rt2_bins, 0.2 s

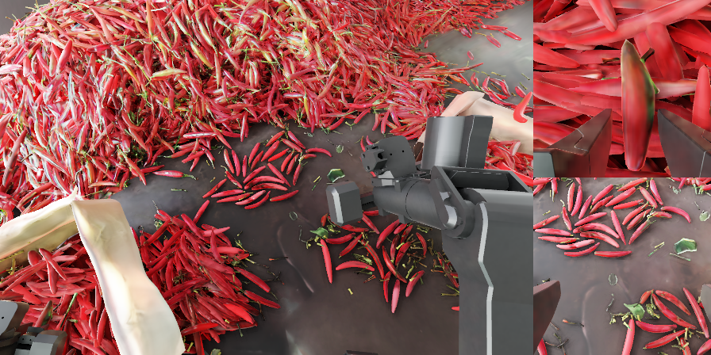R 287 -262 365, 67 -8 -74, -16 -99 -4, 86. L 390 408 161, 44 -9 -89, -54 -82 -18, 27. Camera 149 1 753, 50 -26 -83, -46 -89 0

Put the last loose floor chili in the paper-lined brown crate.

0 128 128 128 128 128 128 0 129 125 144 134 121 127 172
